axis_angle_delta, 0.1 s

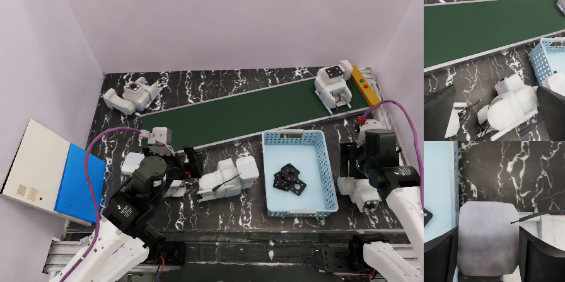R 246 -296 142, 68 -4 -74, 2 -100 8, 59. L 223 195 231, 92 -27 -28, -18 -93 31, 92. Camera -182 65 968, 52 7 -85, 5 -100 -5

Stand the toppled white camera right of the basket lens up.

right position: 3.5 -0.3 -0.8; rotation: 0.62 0.72 0.31 1.6; gripper: 5.7
left rotation: 0.09 -0.99 -0.13 0.1
